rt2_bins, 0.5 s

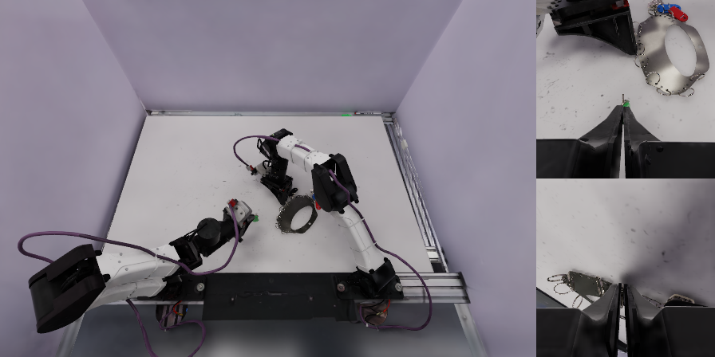R 299 -45 17, -38 11 -92, 73 -57 -37, 2. L 199 60 103, 67 -70 -25, -72 -69 -1, 4. Camera -110 11 854, 52 -1 -86, -1 -100 0

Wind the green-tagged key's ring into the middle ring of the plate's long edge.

0 128 128 128 129 128 129 255 128 128 128 128 128 128 255
